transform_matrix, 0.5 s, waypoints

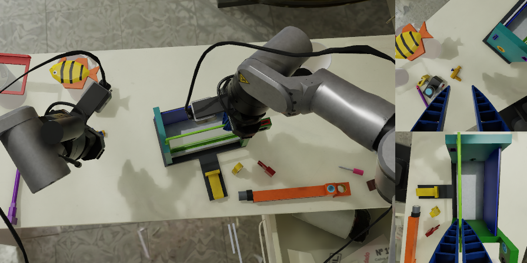R 441 -28 144, -7 23 -97, 96 27 -1, 4. L 411 260 183, 38 -9 -92, -51 -85 -12, 36. Camera 138 31 1125, 28 1 -96, 2 -100 0
right matrix: -0.264 0.962 -0.073 0.441 0.935 0.273 0.226 -0.028 0.238 -0.008 -0.971 0.144; gripper: 0.004
left matrix: 0.776 -0.506 0.375 0.411 -0.512 -0.854 -0.094 0.260 0.368 -0.119 -0.922 0.183; gripper: 0.036

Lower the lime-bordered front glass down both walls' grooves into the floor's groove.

right matrix: -0.261 0.962 -0.076 0.439 0.935 0.272 0.226 -0.027 0.238 -0.012 -0.971 0.116; gripper: 0.000
left matrix: 0.777 -0.507 0.374 0.411 -0.512 -0.854 -0.095 0.260 0.367 -0.118 -0.923 0.183
